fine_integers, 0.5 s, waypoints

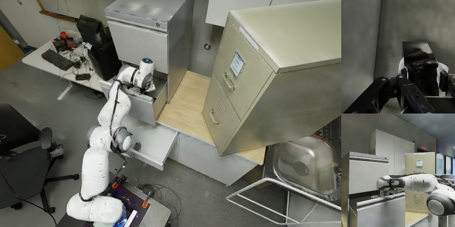R 686 224 138, -17 11 -98, 96 24 -14, 36. Camera 102 -346 1116, 49 28 -82, 50 -87 0
68568,22414,13850,-18260,-23044,244,3626

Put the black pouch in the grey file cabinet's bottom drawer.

68272,23023,12493,-17754,-22659,71,6
